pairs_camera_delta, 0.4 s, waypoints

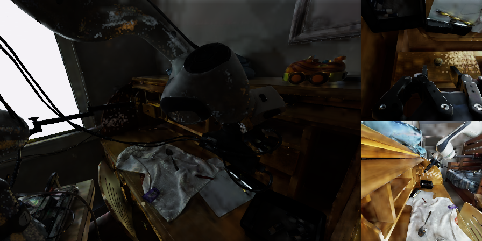R 227 81 442, 56 52 64, -62 -24 74, 39. Camera 490, -6 -93 -35

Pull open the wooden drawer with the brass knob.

position x=+23 y=+22 z=+36 rotation rx=+0.0 ry=-0.2 rz=+0.1 grip=+1
